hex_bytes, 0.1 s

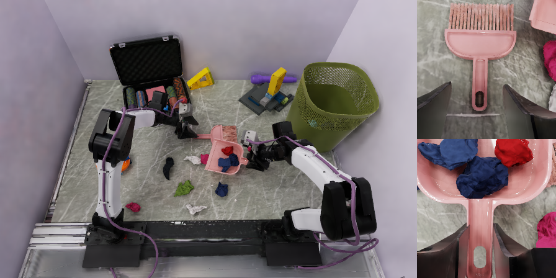R 174 859 424, -71 68 20, 27 0 96, 26. L -31 885 592, 95 32 0, 1 -1 -100, 59. Camera 947, 2 85 52, 100 -3 0

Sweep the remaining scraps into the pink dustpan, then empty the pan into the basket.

86785E77578A832855FFF7BF7EE81E81181381754C
